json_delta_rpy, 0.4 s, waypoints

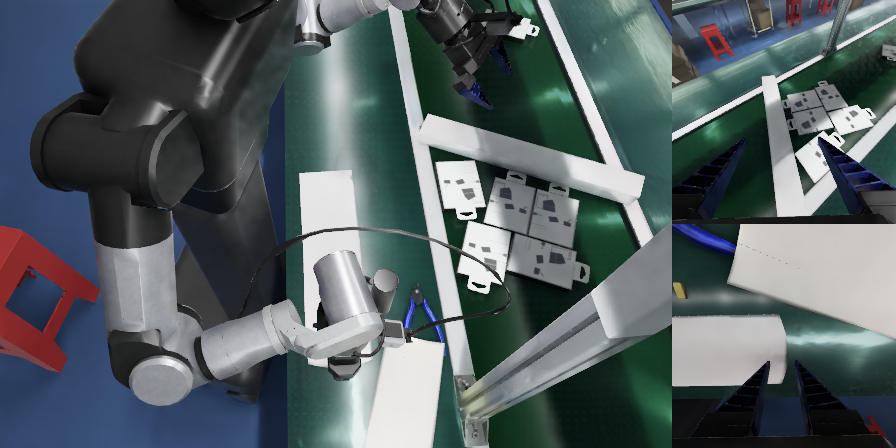R 261 -246 28, 2 1 -100, 35 -94 0, 38. L 437 330 221, 79 -18 -59, -26 -96 -5, 103. Camera 329 -488 951, -15 49 -86, 96 28 0

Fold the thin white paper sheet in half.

{"right": {"position": {"x": -0.7, "y": 1.1, "z": -11.5}, "rotation": {"roll": -0.5, "pitch": 1.4, "yaw": 0.0}, "grip": 0.36}}
